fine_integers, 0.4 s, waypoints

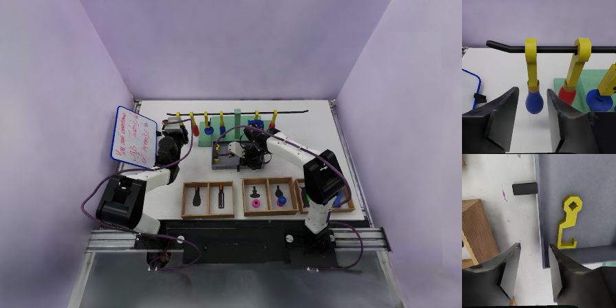R 313 -85 70, 9 31 -94, 99 -8 7, 36. L 436 238 190, 100 0 0, 0 -100 0, 36. Camera -165 7 950, 52 1 -86, 0 -100 -1
31257,-8481,7033,-21457,-20131,-4272,3560,43632,23845,19004,-22126,-10,-22214,3646

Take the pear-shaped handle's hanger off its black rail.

30672,-5873,11155,-19710,-17248,-8798,4232,43630,23842,19005,-22132,-36,-22206,3632
